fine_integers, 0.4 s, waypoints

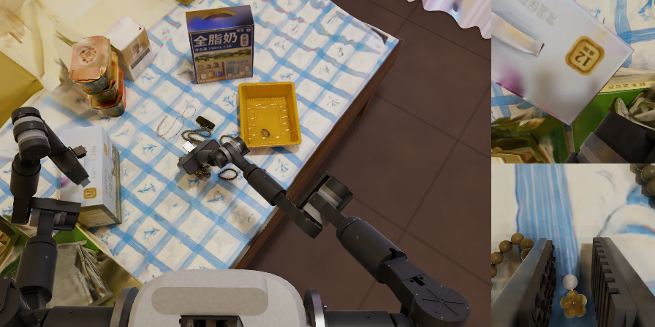R 629 168 17, 44 45 -78, 72 -69 0, 17. L 419 425 324, 0 1 -100, -70 -71 0, 80. Camera -31 -48 1345, 43 1 -90, 1 -100 0
62893,16771,1747,-25209,-10713,-8917,1663,41906,42526,32402,-29030,11866,18,8000

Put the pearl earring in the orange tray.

62897,16768,1661,-25209,-10713,-8917,462,41914,42737,32503,-29021,11856,-1,8000
